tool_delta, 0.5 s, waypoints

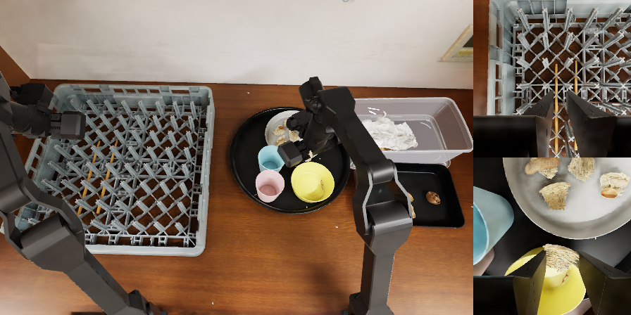R 195 728 366, 0 100 -1, 89 1 45, 30. L -438 605 376, 0 92 38, 100 1 -3, 13. Camera 805, -1 90 44, 100 1 0

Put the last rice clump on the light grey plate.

R541532541501502559495 L500500500500500500501
